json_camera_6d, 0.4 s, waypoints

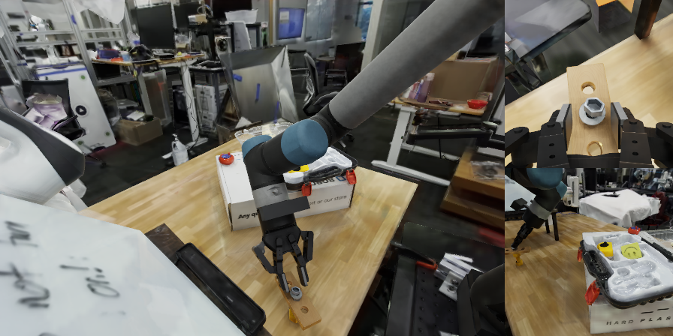R 83 227 496, 25 95 -17, -95 20 -24, 32. Camera 559, -4 -86 -50
{"arm": {"position": [0.083, 0.227, 0.496], "rotation": [0.197, -0.226, -0.954, -0.948, 0.203, -0.244], "gripper": 0.032}}

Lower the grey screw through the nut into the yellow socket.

{"arm": {"position": [0.078, 0.199, 0.494], "rotation": [0.196, -0.219, -0.956, -0.948, 0.206, -0.241], "gripper": 0.032}}
